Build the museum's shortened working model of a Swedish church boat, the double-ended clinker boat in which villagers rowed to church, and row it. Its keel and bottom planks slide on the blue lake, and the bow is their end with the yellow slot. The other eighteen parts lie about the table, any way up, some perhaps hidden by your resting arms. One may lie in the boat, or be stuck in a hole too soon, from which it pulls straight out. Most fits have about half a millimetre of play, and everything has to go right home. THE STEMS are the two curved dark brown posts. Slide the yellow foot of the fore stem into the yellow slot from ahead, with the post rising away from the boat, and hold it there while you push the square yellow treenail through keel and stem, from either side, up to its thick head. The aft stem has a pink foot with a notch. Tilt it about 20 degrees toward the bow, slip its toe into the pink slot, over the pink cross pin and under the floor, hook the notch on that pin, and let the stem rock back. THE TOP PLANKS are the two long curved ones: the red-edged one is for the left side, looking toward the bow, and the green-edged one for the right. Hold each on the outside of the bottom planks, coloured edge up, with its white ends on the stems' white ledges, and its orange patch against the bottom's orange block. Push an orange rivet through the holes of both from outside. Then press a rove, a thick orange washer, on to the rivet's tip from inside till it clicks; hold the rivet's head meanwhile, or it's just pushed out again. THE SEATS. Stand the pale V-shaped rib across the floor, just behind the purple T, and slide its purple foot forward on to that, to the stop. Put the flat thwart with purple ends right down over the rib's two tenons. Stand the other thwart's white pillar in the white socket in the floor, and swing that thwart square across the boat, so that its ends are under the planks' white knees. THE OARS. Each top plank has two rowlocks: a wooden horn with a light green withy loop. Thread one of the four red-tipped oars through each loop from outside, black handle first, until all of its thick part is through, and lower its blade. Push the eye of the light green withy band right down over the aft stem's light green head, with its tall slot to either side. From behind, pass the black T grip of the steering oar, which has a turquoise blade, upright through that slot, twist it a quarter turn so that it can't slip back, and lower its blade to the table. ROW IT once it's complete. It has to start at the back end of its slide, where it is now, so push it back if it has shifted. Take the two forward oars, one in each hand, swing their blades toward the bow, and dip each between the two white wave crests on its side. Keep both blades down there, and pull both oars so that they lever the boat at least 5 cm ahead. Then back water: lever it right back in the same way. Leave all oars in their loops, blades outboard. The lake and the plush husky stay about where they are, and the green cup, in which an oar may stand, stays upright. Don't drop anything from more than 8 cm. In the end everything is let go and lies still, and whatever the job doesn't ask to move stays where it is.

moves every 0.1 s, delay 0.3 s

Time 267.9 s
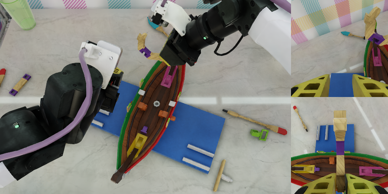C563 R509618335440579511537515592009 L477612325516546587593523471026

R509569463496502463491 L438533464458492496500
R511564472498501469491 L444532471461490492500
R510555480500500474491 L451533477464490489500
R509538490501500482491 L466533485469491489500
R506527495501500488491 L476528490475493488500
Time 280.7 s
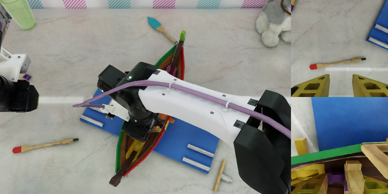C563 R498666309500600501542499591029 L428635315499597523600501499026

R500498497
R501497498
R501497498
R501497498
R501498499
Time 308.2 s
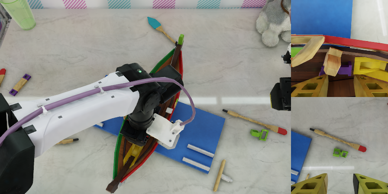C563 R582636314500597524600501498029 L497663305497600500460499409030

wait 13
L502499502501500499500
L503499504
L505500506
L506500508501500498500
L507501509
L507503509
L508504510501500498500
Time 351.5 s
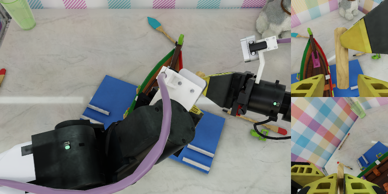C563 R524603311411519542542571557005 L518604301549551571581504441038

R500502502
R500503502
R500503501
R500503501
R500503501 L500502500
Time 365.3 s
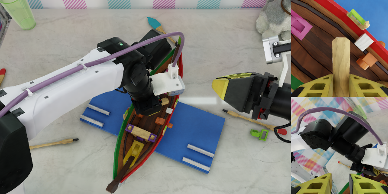C563 R531600308411517542541569559019 L504656322522597507531499405017

L504503505
L503503505
L503503504
L502502503
L501500502
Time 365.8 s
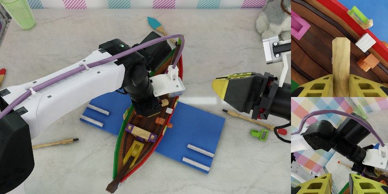C563 R531600308411517542541569559019 L504657323522597507531499405017

hold
hold
hold
L501502500
L503505501
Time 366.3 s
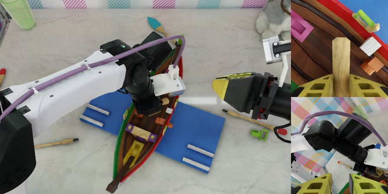C563 R531600308411517542541569559019 L505658324522597508532501405017

L502507501
L500509500
L499506499
L499505499
hold
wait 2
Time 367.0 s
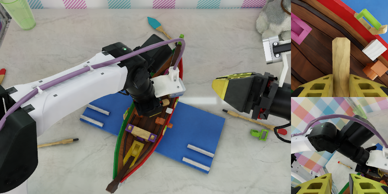C563 R531600308411517542541569559019 L505660324522597508531501405017

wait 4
L499501498500507501490
L498501497499515501490
L498501497500520502490
L499501496499523502490
L500501497498523501490
L499501497497523500490
L499501497497523500490
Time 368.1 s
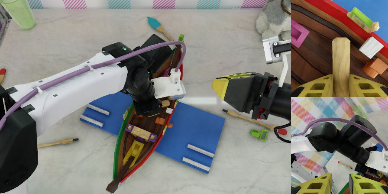C563 R531600308411517542541569559019 L505660324522597508521503402017

L499501497497523500490
L499501497497524501490
L499501497497524501490
L499501497497523501490
L498501497498523500490
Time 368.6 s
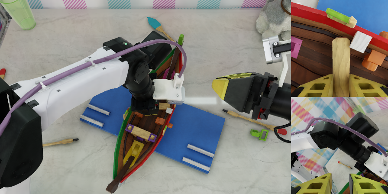C563 R531600308411517542541569559019 L505660324523597502497503400017

L499501497498522500490
L499501498498522500490
L500501499497517500490
L500501500497512500490
L500501500498508500490
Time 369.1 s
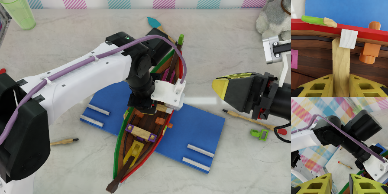C563 R531600308411517542541569559019 L505660324522598497472503404017

L500501500498505499490
L500501500498504499490
L500501500498503499490
L500501500498503499490
hold
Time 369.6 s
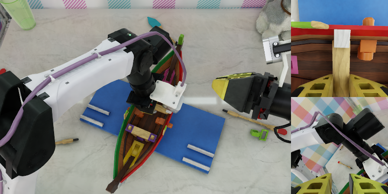C563 R531600308411517542541569559019 L505660324521598495462503407017

hold
hold
hold
hold
hold
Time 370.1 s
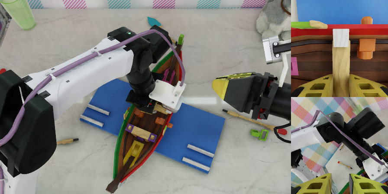C563 R531600308411517542541569559019 L505660324522597493460502408017

L500500500499499501515
L500500500499499501515
L500500500499499500513
L500494499
L500490500
L501490500
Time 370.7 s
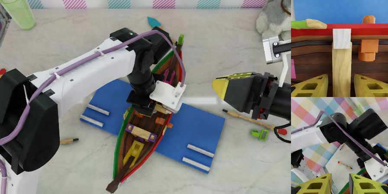C563 R531600308411517542541569559019 L505662324521597491459500409030

L501490500
L501490500
L501491499
L501491500
L501491500
L500494499
L500497499
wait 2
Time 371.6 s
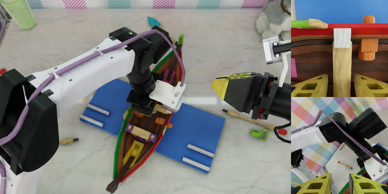C563 R531600308411517542541569559019 L505661324521597492460501409031

hold
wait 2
R505509510496501497500 L497490499499499501500
R510518519492503494500 L493480498498498501500
R511527541488505490509 L493471504501490500500
R509526555488505487509 L493468507503482498500
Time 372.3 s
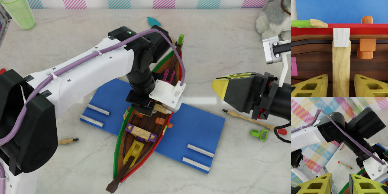C563 R531600308411517542541569559019 L505660324521597492460501408031

R503526567491504486505 L491464511505471495500
R500529571493504485500 L490461516507463493500
R498526570497503485500 L487462519507458491500
R495526571499502485500 L486467522507456490500
R493528571501500484500 L486470525506455488500
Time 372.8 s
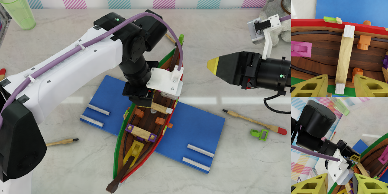C563 R534611327417534543553572545028 L503647326526596498478504403031

R492530571502499484500 L487471528506455487500
R489533570504497483500 L487470531506456484500
R488535568506496483500 L488469532507456482500
R488537567508495482500 L488469533507457480500
R488539567510494482500 L489467535507457478500
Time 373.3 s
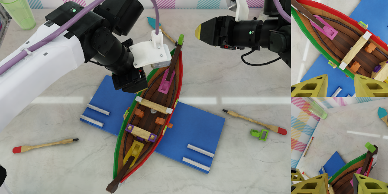C563 R532622358426549546566562541028 L497630330536591519530508405031

R487541568514493481500 L490466537507458475500
R487544567517492480500 L490466538507459473500
R486546566522491479500 L491467539507460471500
R485547565527491479500 L492465540508461469500
R487550548527492480500 L493466541508463468500
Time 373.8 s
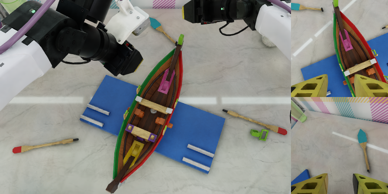C563 R528634388434555551575541552028 L492617337543581540573495431031

R489550534528493482500 L493465541509464466500
R491544513520494487500 L494470540509467467500
R492541501513496492500 L495473539509470469500
R492541496506497495500 L498480535509476474500
R491536495503498498500 L499486532509480479500
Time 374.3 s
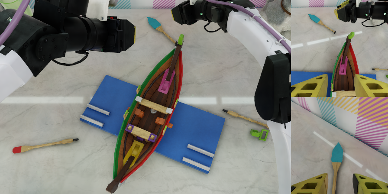C563 R525652407442554560575508566028 L489607345547565559588466467031

R490527497503498499500 L500493526508485486500
R491530495501499499500 L500497521508489491500
R493527496 L499496518508492495500
R494522497 L499497516507494497500
R496517500 L499496515507494499500
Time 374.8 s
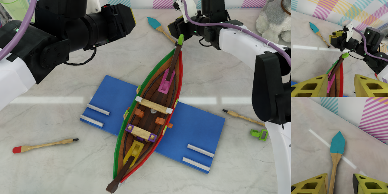C563 R523664404443554562574501568028 L489605352547554570582445487031

R497518499 L499496515508495499500
R497519498 L499496515508495499500
R497519498 L499496514508495500500
R497519498498499498500 L499496513507496500500
R498516497 L501496511505497499500
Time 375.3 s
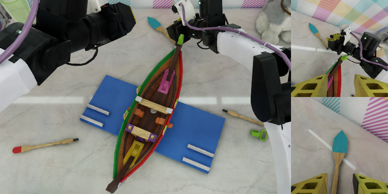C563 R522666404442553562573500568028 L489605352547553571581442489031

R499507499 L502497509504498499500
L503500506
R500497501 L502503504
R500497501 L501505502
R500496501 L501503500
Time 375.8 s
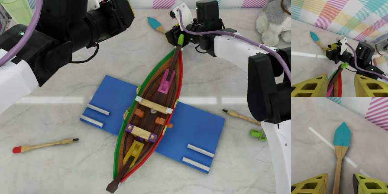C563 R521671403443555561573500568028 L488603355544548576581443489031

R500497501 L501502499
R500497501
R500497501
R500497501
R500497501
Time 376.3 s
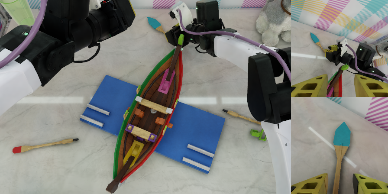C563 R521671403443555561573500568028 L488604356543548577581443489031

R500497501
R500497501
R500497501
R500497501
R500497501
R500497501
R500497501
R498503500501500501500
R497508500502500502500
R497509500
R497514498
R498520495
R498525493
R498527493496500500500
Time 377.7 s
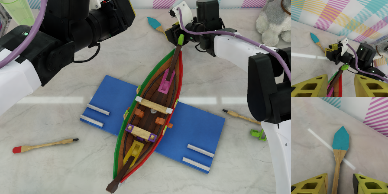C563 R521670404443553563573498568028 L488604356543548577581443490031

R498527493496500500500
R499527493496500500500
R499526493496500500500
R499523493497500500500
R499521494
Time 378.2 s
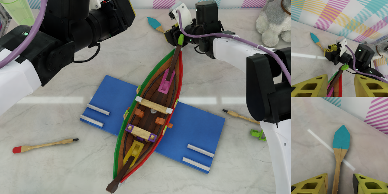C563 R520672404442553563573498569028 L488604356543548577581443490031

R499519494
R499519494
R499519494
R499519493497500500500
R499518493497500500500
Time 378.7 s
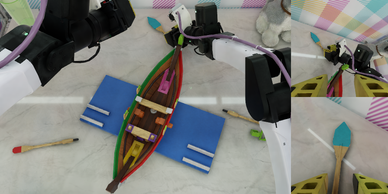C563 R520673404443553562573498569028 L488604356543548576581443490031

R499512495
R500504499
R500498501
hold
hold
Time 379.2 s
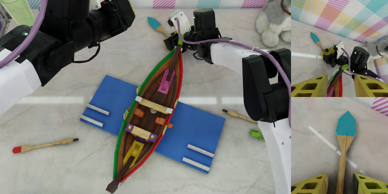C563 R520679402443555561572499569028 L488604356543548576581443490031

hold
R500499500500500500471
R501499500500500500471
R500499500500500500490
R500499500500500500494
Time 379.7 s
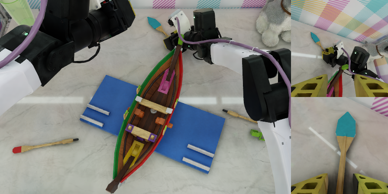C563 R520678402443554561573500569019 L488604356543548576581443490031

R501499500500500500494
R500499500500500500494
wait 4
R504491500498500500494
R508482500497500499494
R512470503497500500494
R514458505497500501494
R528442499496503505494
R542426493496507508494
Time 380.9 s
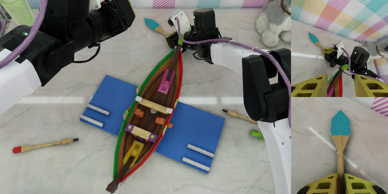C563 R520679402443555561573500569006 L488604356543548576581443490031

R551409484494512513494
R551400478494515516494
R542398471493517520494
R533403465492518522494
R522408459491519525494
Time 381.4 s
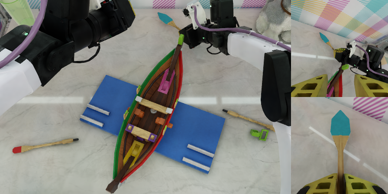C563 R533666399446558561579510560006 L488604356543548576581443490031

R514409457492520527494
R503409454495521530494
R495407453499522531494
R482411452505520532494
R468412453511519533494
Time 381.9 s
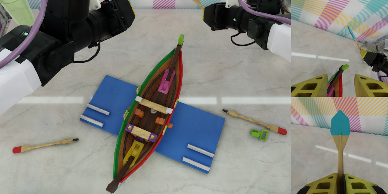C563 R544633386448549570585536538006 L488604356543548576581443490031

R456423454517515532494
R452431456520514531494
R448450459522511528494
R446462462522510526494
R450479470520508521494
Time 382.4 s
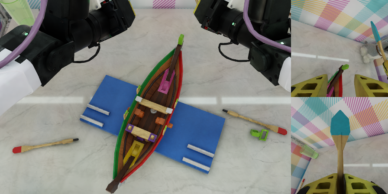C563 R529610365448529581573564524006 L488604356543548576581443490031

R455490477518507518494
R466503489513506513494
R474514494508505508494
R486508497506504505494
R492501498505503504494
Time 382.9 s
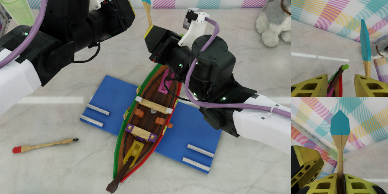C563 R501611349445505583559573535006 L488604356543548576581443490031

R498492500505503504494
R501489501505503503494
R503489502504503503494
R503490501504503502494
R502491501503502502494
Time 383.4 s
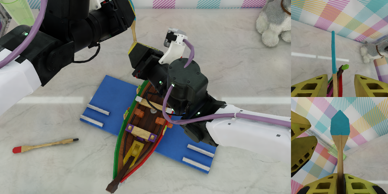C563 R494619347446502584558573536006 L488604356543548576581443490031

R502493501503502502494
R502494501
R501496500
hold
hold
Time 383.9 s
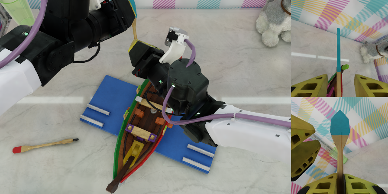C563 R494618347447500585557574536006 L488604356543548576581443490031

hold
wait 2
L505502508501500501500
L509504515502500501500
L510503516
L511496517504500500500
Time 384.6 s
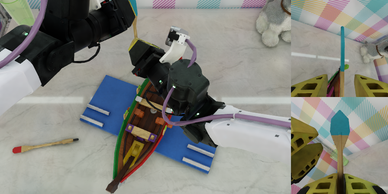C563 R494617347448497585556574537006 L488605356543548576581443490031

L510487515506500499500
L509485515507500499500
L509488514507500499500
L508488511506500499500
L507487511506500499500
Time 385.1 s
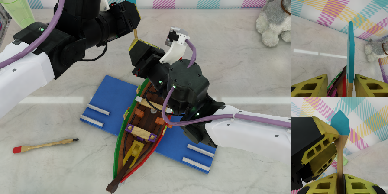C563 R494617347448498585557574537006 L491611360542552574583444492031

L507486511506500499500
L508487511506500499500
L507488511506500500500
L506488509506500500500
L505485507506500499500
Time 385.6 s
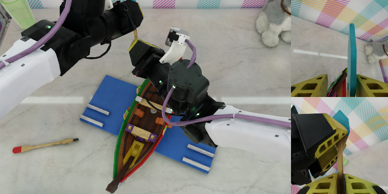C563 R494617347448498585557574537006 L492612363542552574583444492031

L505484506506500499500
L505483506506500499500
L504484506506500499500
L504484505506500499500
L504487504505500500500
L502492503504500501500
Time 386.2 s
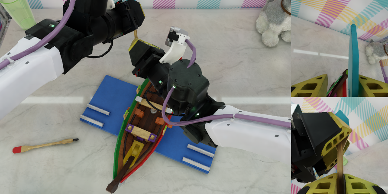C563 R494617347448498585557574537006 L493613364542552574583444492031

L501496502
hold
L499502501
hold
hold
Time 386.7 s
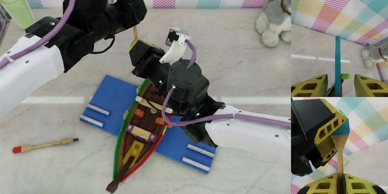C563 R494617347448498585557574537006 L494609365543547577582444489031

hold
hold
L499500499499500499470
L499500499499500499470
L500501499499500500488
L500500499
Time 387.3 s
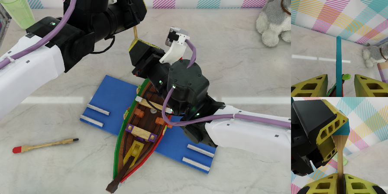C563 R494617347448498585557574537006 L494609366542548577583445489021

hold
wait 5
R500500501499500499515
R500500501499500499515
R500500501499500499512
R500498501
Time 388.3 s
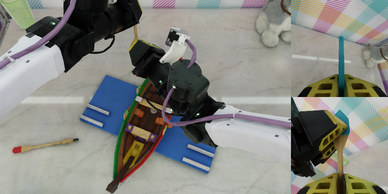C563 R494617347448498585557574537007 L494609366542548577583445489005

R500496501 L500502499
R500495501
R505494494
R510493488502501502500
R510494487
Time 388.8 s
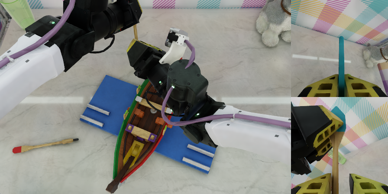C563 R494618347448500585558573535020 L494609366542548577583445489005

R512496483
R511497484
R512498484
R511496487
R511495488502501502500
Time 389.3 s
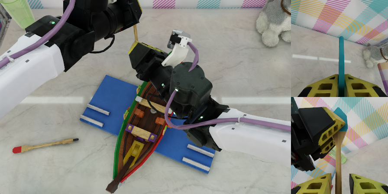C563 R496618345447500585558573536020 L494609366542548577583445489005

R511494488502501502500
R511495487502501502500
R510496487
R509498489
R508497492
